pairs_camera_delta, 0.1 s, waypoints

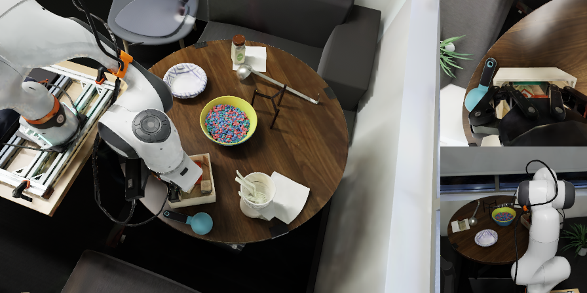R -127 113 822, 0 44 90, -14 -89 44, 60. Camera 817, 1 -44 -90

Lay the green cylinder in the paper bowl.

position x=+3 y=+4 z=+3 rotation rx=+0.3 ry=-0.8 rz=-0.4 grip=-39
